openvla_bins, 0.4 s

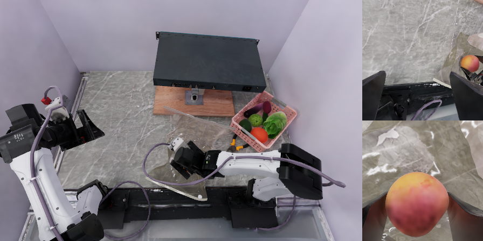R 34 186 838, -33 0 94, 66 -71 23, 76. L -315 55 654, 24 -18 95, 90 -32 -29, 88. Camera 855, 2 -52 -86

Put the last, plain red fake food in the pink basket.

131 110 93 128 128 128 102 128 128 128 128 128 128 254
